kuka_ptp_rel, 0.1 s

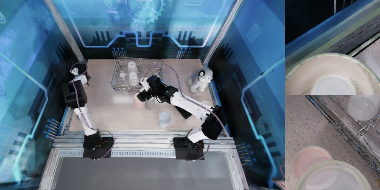R joints 46 85 69 -28 0 0, 291 -1 204, 49 52 -70, 73 -69 0, 81. L joints 16 122 83 -13 -25 -29, 487 522 60, 41 57 -71, 81 -59 0, 71. Camera -170 1 957, 50 1 -87, 1 -100 0

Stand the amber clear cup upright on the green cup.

R: PTP_REL {A1 0.03, A2 -0.23, A3 0.25, A4 -1.22, A5 0.12, A6 0.05}
R: GRIP(81.9)
L: PTP_REL {A1 -0.08, A2 -0.52, A3 -0.35, A4 -0.66, A5 -0.06, A6 -0.06}
L: GRIP(62.9)
